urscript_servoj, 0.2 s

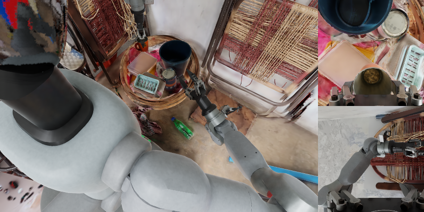R joints -7 36 -65 88 133 -26 -64, 434 -27 520, 22 89 40, 9 38 -92, 86. L joints 123 74 -28 -59 -105 28 58, 577 322 404, -7 -11 -99, -70 -70 13, 63. Camera -28 -249 1122, 40 30 -86, 60 -80 0
servoj([-0.1208, 0.6336, -1.1319, 1.5425, 2.3127, -0.4567, -1.1196]) # right
rq_move(28) # right
servoj([2.1455, 1.2955, -0.4950, -1.0285, -1.8388, 0.4876, 1.0190]) # left
rq_move(89) # left

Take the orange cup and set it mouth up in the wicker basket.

servoj([-0.1234, 0.6344, -1.1306, 1.5433, 2.3131, -0.4558, -1.1189]) # right
rq_move(25) # right
servoj([2.2001, 1.3074, -0.4795, -0.9942, -1.8511, 0.4927, 0.9766]) # left
rq_move(198) # left
